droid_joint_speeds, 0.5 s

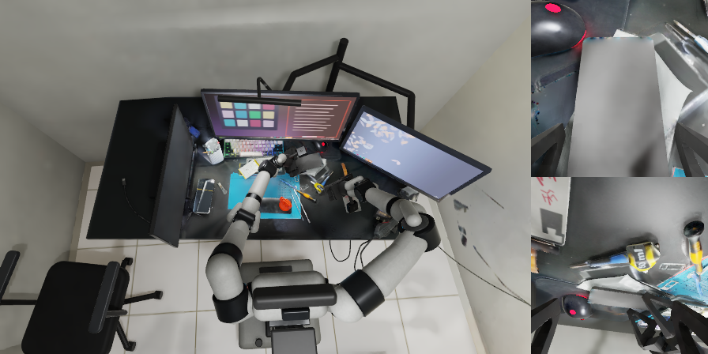R joints -89 50 -117 -87 -83 -12 3, 426 -256 101, 43 20 -88, -42 91 -1, 89. L joints -32 -13 -21 -44 -23 9 -54, 578 -134 29, 14 -74 -65, -98 -18 -1, 89. Camera 15 57 1248, 38 -1 -93, -5 -100 -1

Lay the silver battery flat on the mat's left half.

[0.00, 0.00, 0.00, 0.00, 0.00, 0.00, 0.00, 0.00, -0.01, 0.12, -0.17, -0.22, 0.19, 0.17, 0.01, 0.00]
